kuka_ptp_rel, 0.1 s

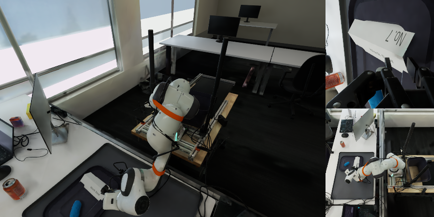R joints 50 48 -37 -111 -32 129 41, -574 13 48, -3 80 -60, 6 -60 -80, 30. Camera -782 -523 951, 66 48 -58, 59 -81 0

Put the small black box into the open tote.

PTP_REL {A1 1.40, A2 -1.24, A3 -0.09, A4 0.17, A5 0.49, A6 -1.86, A7 -0.35}
GRIP(30.3)
